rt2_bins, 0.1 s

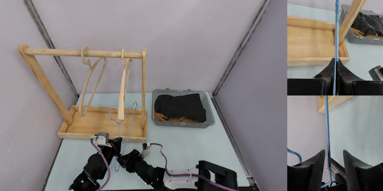R 204 162 115, 69 67 -29, -2 -38 -92, 35. L 272 165 210, 95 -29 -8, -25 -91 32, 4. Camera -44 53 887, 67 -2 -74, -2 -100 1

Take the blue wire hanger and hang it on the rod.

0 124 122 128 127 129 128 152 128 130 127 128 128 127 255
